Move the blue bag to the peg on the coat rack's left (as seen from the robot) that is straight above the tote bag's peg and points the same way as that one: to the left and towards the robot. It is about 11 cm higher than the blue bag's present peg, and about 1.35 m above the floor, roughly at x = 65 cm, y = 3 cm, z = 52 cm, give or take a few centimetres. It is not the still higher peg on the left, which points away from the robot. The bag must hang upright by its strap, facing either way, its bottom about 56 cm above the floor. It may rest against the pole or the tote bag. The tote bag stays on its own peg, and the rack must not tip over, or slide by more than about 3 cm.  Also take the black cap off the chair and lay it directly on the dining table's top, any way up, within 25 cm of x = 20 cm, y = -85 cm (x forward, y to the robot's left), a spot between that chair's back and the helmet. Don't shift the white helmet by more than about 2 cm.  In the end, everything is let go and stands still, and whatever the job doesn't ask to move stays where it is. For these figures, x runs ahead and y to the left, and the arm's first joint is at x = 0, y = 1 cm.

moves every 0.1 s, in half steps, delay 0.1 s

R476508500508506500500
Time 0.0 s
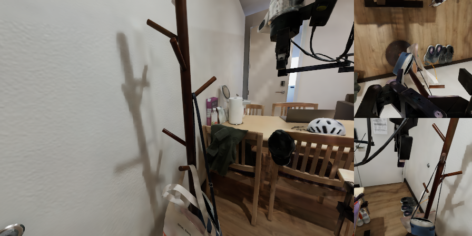C515 R584499356488597481436478426087e663434272

R452518501514512502500
R426528499522520502490
R414534495526524502490
R418534493526524502492
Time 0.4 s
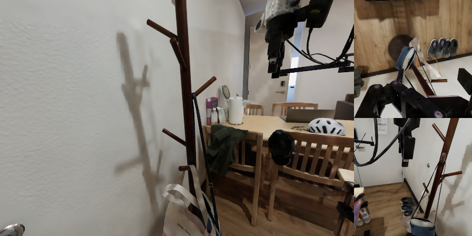C515 R575502357486599490432483429077e662434271

R418532495528526502494
R420532499528526502494
R428530501528526502495
R428532505530526500494
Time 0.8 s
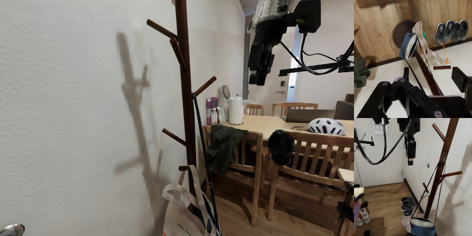C515 R563505355483599502425489435071e660434270

R426534507530526500494
R430534509530526500495
R426534511530526500494
R424534513530528500494
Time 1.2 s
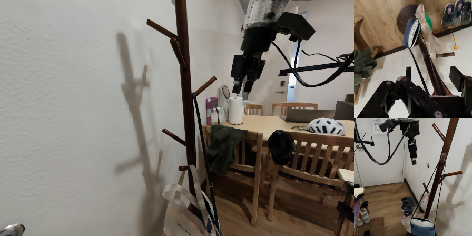C515 R550510354483597517418496443065e655433269

R426532513528526500494
R428530513528524502493
R432528515526522502494
R440522515524520502495
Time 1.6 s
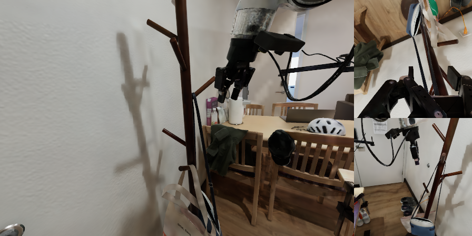C515 R539515354485594532412502453055e648432270

R446516515520518502500
R458506515514514500500
R462502518512512500500
R466500518512510500500
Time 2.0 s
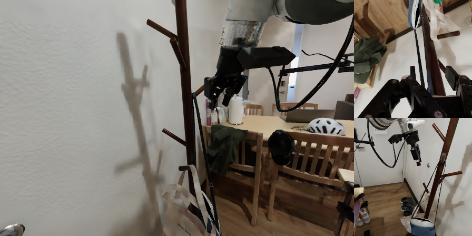C515 R532519354487590541408505460053e642431272

R470500518510510502500
R472500514510508502500
R474500514510508502500
R474498512510506500500
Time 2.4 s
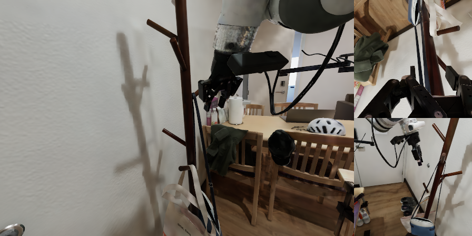C515 R529520355488589545407506464053e639431273

R474498512510506500500
R478498512508504500500
R486496512506504500500
R490494512
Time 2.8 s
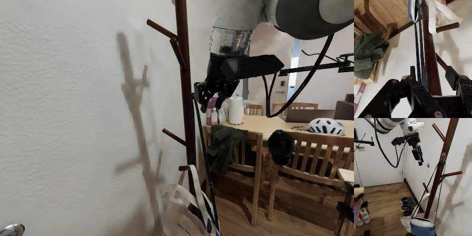C515 R526521355489587547406507466053e637431274

R494492512
R494492512
R494492512
R496494510
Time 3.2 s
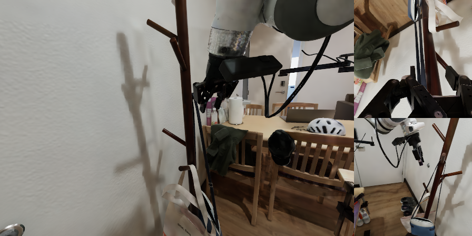C515 R525520355489587548406507467053e636431275

R496498506
hold
hold
hold
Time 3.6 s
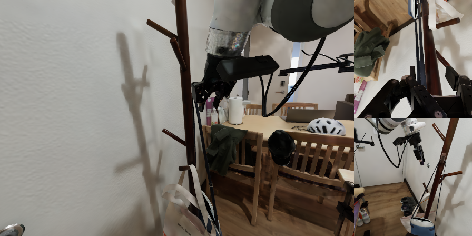C515 R525520356489586549406507467053e636431275

R504500498
R504498498
R504498498
hold
hold
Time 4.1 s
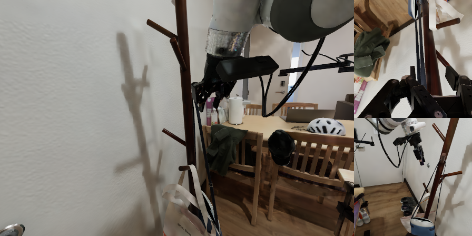C515 R525520356490586549406507468053e635431276

hold
R500520506500500500493
R498540514500498500493
R496568524500498500488
R492590530498496502494
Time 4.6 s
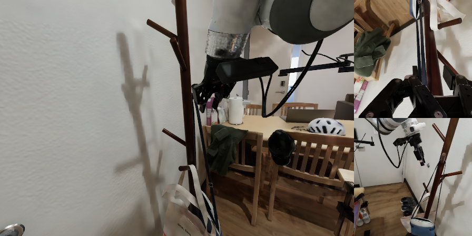C515 R525522358491586550406509468044e634431278

R492586526498496504495
R488582530496496504500
R486572532
R488552526
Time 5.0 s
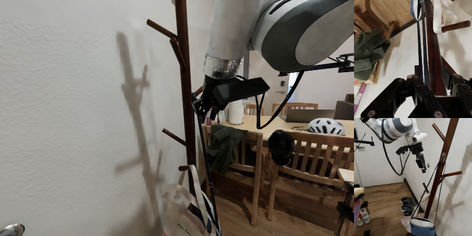C515 R525533362491586549406509467039e630432283

R486544528498498504493
R482534530500498504493
R480528530500498504495
R482522526
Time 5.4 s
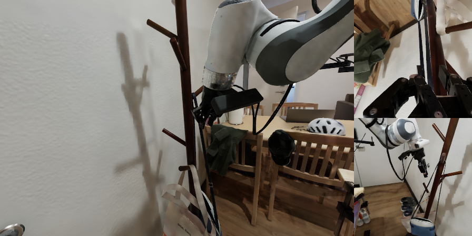C515 R524539366491586550406509467032e627432288

R482520522498498506500
R484518520498498506500
R484518520498498506500
R486518520
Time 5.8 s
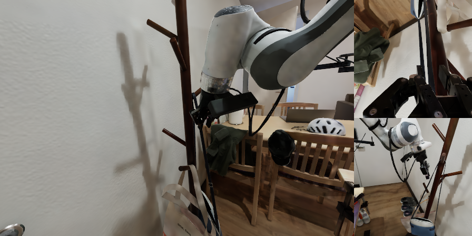C515 R523541369491586550406509467032e625433292

R486518520
R488516520
R488514516498496504467
R490512510498496504467
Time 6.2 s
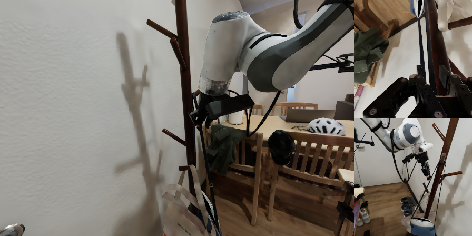C515 R523542372491586549406509467031e624433294

R490508506498496504469
R492508504500496504479
R498506506500498502489
R498506506500498502490
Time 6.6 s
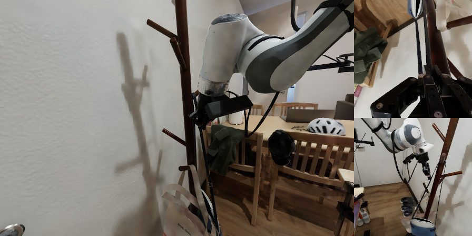C515 R522543372490586549406508466009e623434295

R498506506500500502490
R498506504500500502490
R500504502
R502504500
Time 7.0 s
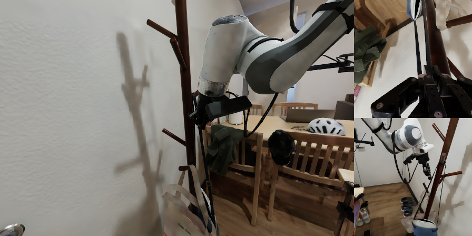C515 R521543373489586549406507466008e623434295

R502504498
R502504496
R502504496
R502504496
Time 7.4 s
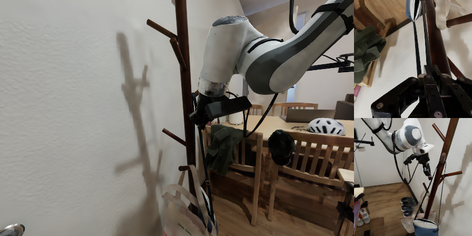C515 R521543373488586549406507466008e623434296

R502504496
R502504496
R502504496
R502504496
R502504496
R502504498
R502504498
R502504498
R502504498
R502504498
R502504498
R502504498
R506492498
R510480498
R512466500
R516454500
R520444500
R520432502
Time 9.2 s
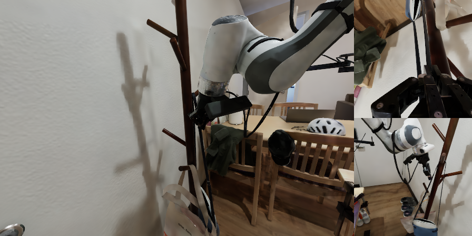C515 R521543372489587548406507466008e623434295

R518434506
R514436508
R510442508
R508446508
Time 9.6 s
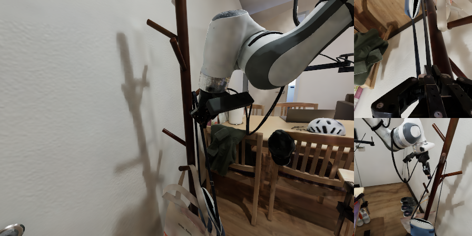C515 R523541372490587547406508467007e624433293

R506448508
R506454506
R504464504
R502476502
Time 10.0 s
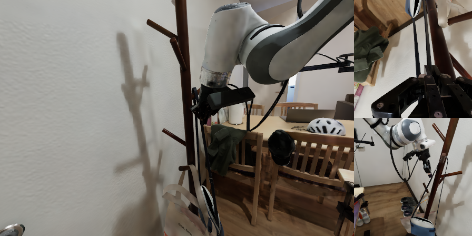C515 R524537373490587548406507467007e626433291

R500486500
R500494500
hold
hold
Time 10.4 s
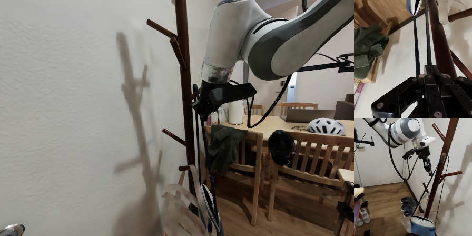C515 R524534373489586549406507466006e627432289

R496502500
R496502500
R494514498
R490526496
R486536494
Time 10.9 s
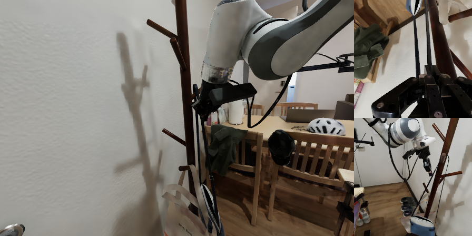C515 R524534373489586549406508466006e627432289

R480544492
R478536494
R476536496
R476532498
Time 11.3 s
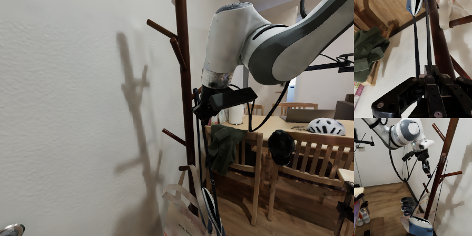C515 R524538372490587548406508466006e626433291

R474530498
R476526500
R478522502502500504521
R480518502500500504521
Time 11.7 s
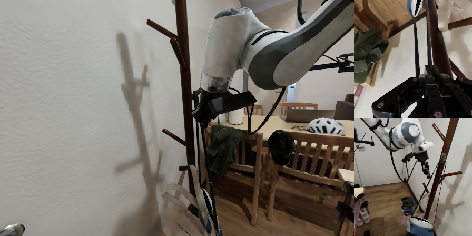C515 R524540371490587549406508466006e625433292

R482516502500500504521
R484518502500500502512
R484518502
R484518502
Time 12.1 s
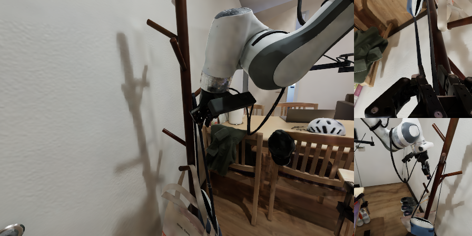C515 R523541371490587549406508466027e624433293

R486516502
R490510502
R494504502
hold
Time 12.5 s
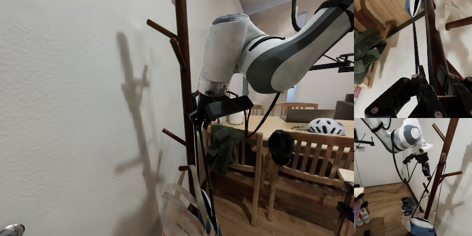C515 R521543371489587548406507466027e623434295

R502496500
R504496500
R504498506
R504498512
R502498514
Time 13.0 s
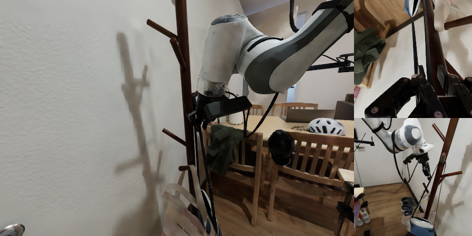C515 R521543372489587549406507466027e623434295

R502500514
R500502514500498500500
R500504512
R498504510
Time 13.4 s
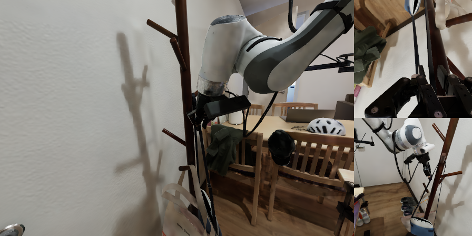C515 R521543373489586549406507466027e623434296

R500502508500498500472
R500502506500498500472
R500502506500498500475
R502502506500498498484
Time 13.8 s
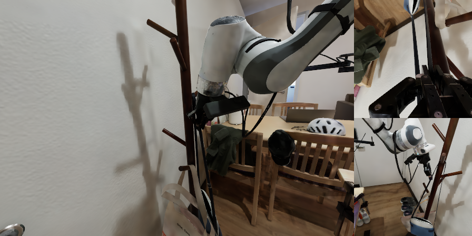C515 R520543373488586549406507466013e622434296

R506502506500498498488
R506502506500498498488
R506502506500498498488
R506502506
R506502506
R504502506
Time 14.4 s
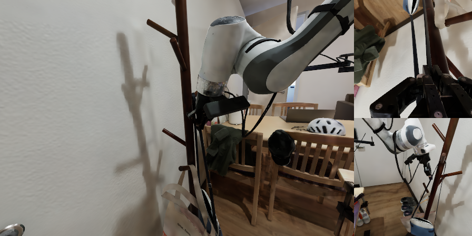C515 R520543374488586549407507465012e622434296

R504502504
hold
hold
hold
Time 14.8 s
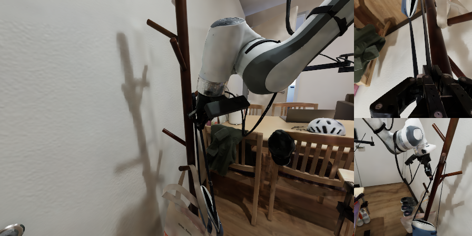C515 R521543375488586549407507464012e622434297

R500500496
R500500496
R500500496
R500500496
R500500496
R500500496
R500500496
R500500496
R500500496
R500500496
R500500496
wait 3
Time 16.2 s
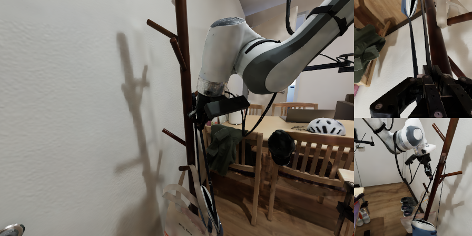C515 R520543375488586549407507465012e622434297

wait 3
R504488498
R508474498
R512462500
R516448500
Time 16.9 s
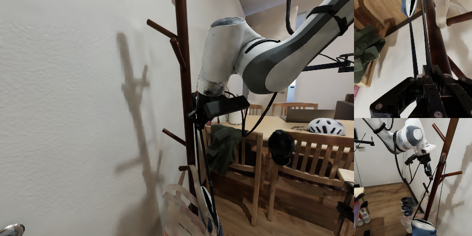C515 R520543374488587548406506466012e623434296

R520438504
R524428506
R532418508504496500490
R540410509504496500490
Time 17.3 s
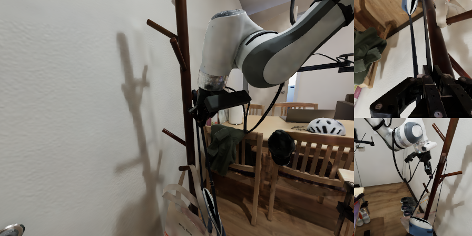C515 R522539374489588547406506467012e624433294

R554396511506496500490
R566382513506494502490
R574372511506494502490
R582364511506494502490
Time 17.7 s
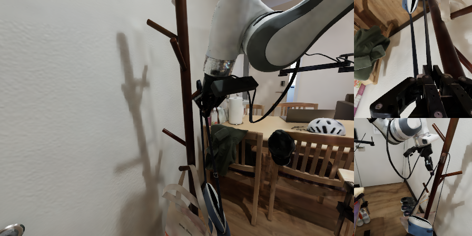C515 R528528376489588547406505467012e630432286

R584360507504494502490
R582362505502494502490
R582356499498492500490
R582352495494492500490
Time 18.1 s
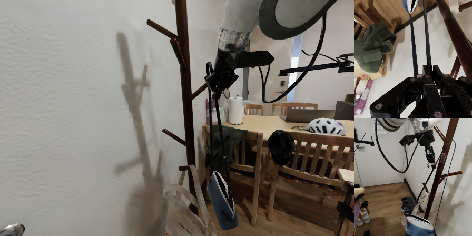C515 R541510378489588546405505468012e640431275

R570344479488490498490
R556334467484490498490
R535334444482486498490
R517338428482482498490
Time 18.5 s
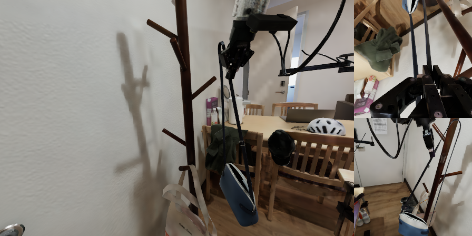C515 R552493375491591540405504468012e648432269

R491368420486474500490
R473398418488468502490
R461422419490466504490
R467446446494472504490
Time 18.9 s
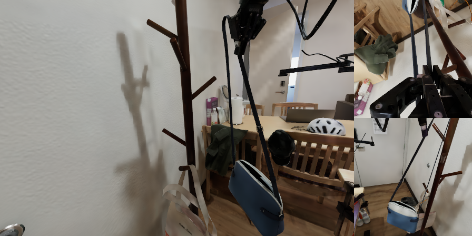C515 R552476361488594531410502457012e653433265

R463454448496470504490
R459460443498468504490
R451458431498464506490
R459460443498470506490
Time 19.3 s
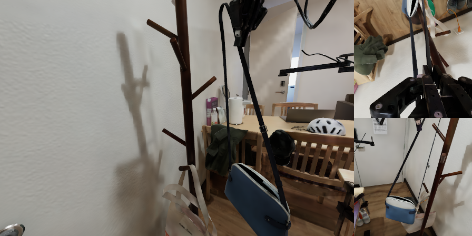C515 R547473351484595526416500446012e654433265

R457458439498468506490
R455458435498466506490
R449458425498462506490
R457460441500470506490
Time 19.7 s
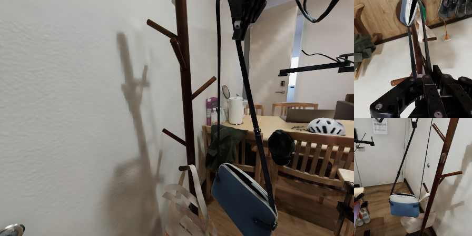C515 R542472343480595522422498437012e656434266

R449462443502468508490
R439466445502466510490
R429468443504462512490
R411472449506462514490
